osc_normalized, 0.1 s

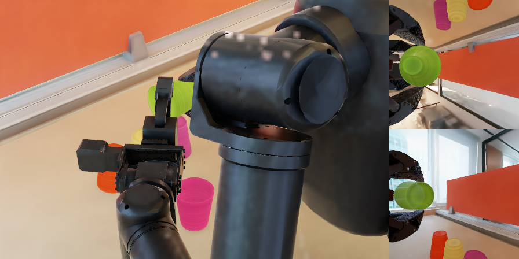R 438 -16 228, 71 71 -1, -1 0 -100, 60. L 441 13 229, 71 -70 0, 0 0 100, 83. Camera -371 652 878, 62 -54 -57, -65 -76 0

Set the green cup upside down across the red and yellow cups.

[0.042, 0.018, 0.009, -0.011, -0.008, 0.004, 0.58, -0.060, 0.062, 0.000, 0.001, -0.001, -0.004, -0.99]
